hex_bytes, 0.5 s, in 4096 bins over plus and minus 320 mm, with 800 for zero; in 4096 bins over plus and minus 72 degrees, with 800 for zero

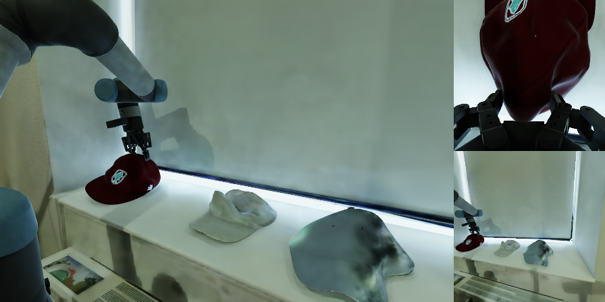R -333 234 1004, 19 98 -8, -84 20 50, 58. Camera 339, 0 20 98, 100 0 0

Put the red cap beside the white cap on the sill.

7EF798778800802808C8A
